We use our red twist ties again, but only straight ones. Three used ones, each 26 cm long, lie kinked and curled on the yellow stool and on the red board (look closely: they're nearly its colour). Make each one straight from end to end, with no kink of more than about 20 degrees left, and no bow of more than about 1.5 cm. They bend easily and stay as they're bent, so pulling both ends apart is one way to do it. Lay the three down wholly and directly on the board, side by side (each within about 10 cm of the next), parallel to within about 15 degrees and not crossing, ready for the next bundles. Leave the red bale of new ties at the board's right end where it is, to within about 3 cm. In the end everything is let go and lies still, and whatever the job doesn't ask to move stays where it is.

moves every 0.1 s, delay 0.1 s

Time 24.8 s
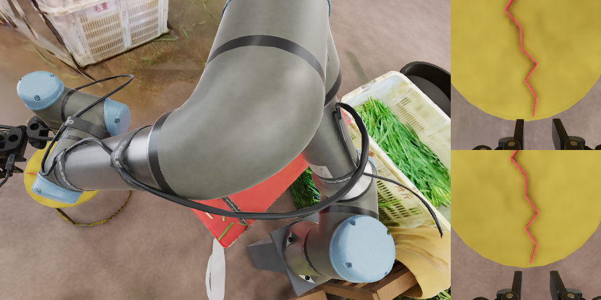C565 R432691320500600500487500599030 L383691307500600500508500400030

R499520500500521500500 L497520499500511500500
R499527500500524500500 L497527499500513500500
R499531500500519500500 L498531499500510500500
R500530500500510500500 L498529500500505500500
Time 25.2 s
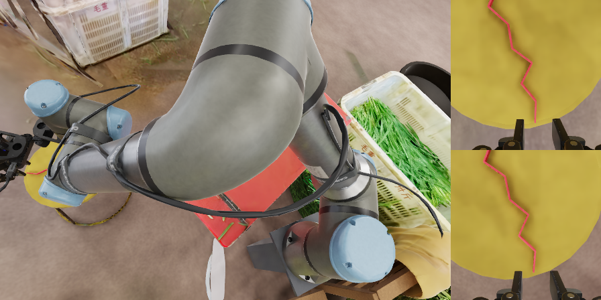C565 R431699320500600500512500599030 L383699307500600500495500400030

R500524500 L499523500
R500518500 L499517501
R500511501 L499511500
R500508501 L499508501
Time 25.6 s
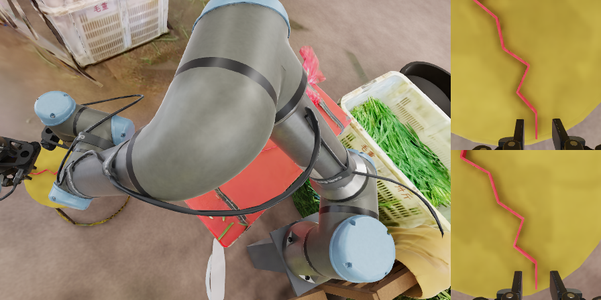C565 R431707320500600500517500599030 L382707307500600500492500400030

R500504500 L500504500
hold
hold
hold
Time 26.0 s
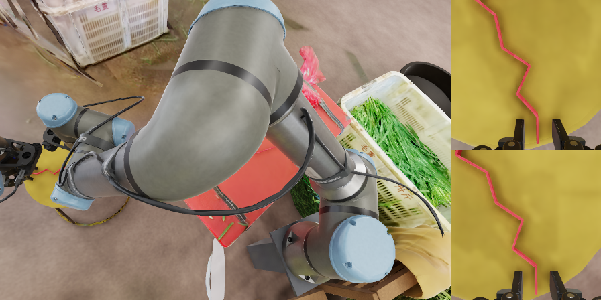C565 R431709320500600500517500599030 L382708307500600500492500400030

R500500500500499500470 L500500500500500500470
R500500500500499500470 L500500500500499500470
R500500500500499500470 L500500500500499500471
R500500500500500500486 L500500500500500500489
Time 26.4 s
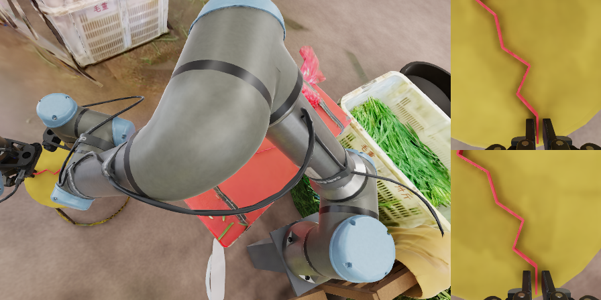C565 R431709320500600500516500599007 L382708307500600500493500400006

hold
hold
R500492500 L500492500
R500485500 L499485500
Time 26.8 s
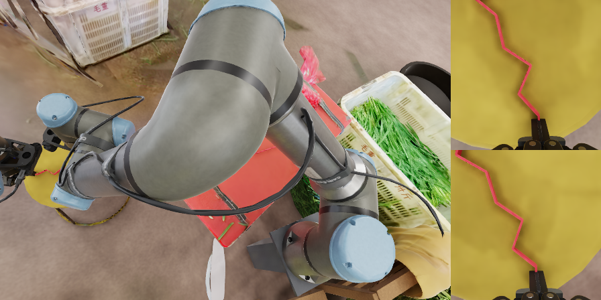C565 R431709320500600500516500599001 L382708307500600500492500400001

R503475503500493500498 L496475498501494499499
R506471506500486500498 L493472496501489499499
R507473508500479500498 L492474494500482500499
R505479509500476500498 L494479493500480500499
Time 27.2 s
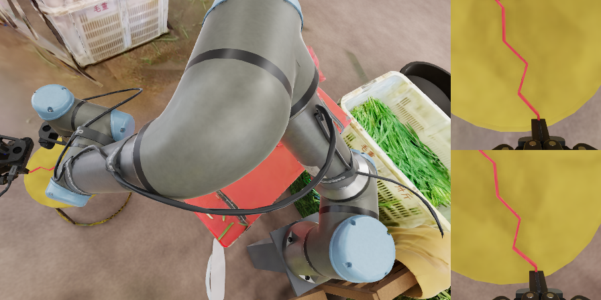C565 R433701321500600500505500600001 L381700306501600500501500400001

R503486507500477500498 L496486493500480500499
R502488507500480500498 L497489494500483500499
R500490506501483501498 L498492496500486500499
R500491507501483501498 L498492495500486500499
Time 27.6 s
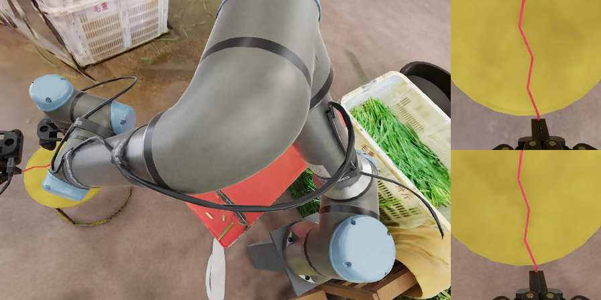C565 R434696323501600499478501597001 L380695304501600500525500403001

R500493507500485501498 L498494495500488500499
R501495507500488500498 L498496494500489500499
R500496505500494500498 L498498496500494501499
R500497503 L498498498
